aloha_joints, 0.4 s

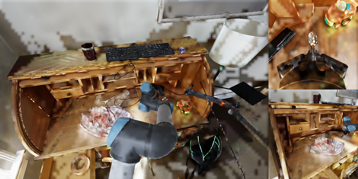R joints -208 -37 72 -148 -111 53, 765 -350 196, 15 -48 -86, -99 -12 -10, 7. Camera 177 -14 1054, 66 -14 -74, -22 -98 -1
[-3.625, -0.647, 1.264, -2.580, -1.938, 0.920, 0.08]

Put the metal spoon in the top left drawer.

[-3.627, -0.662, 1.271, -2.574, -1.939, 0.918, 0.00]
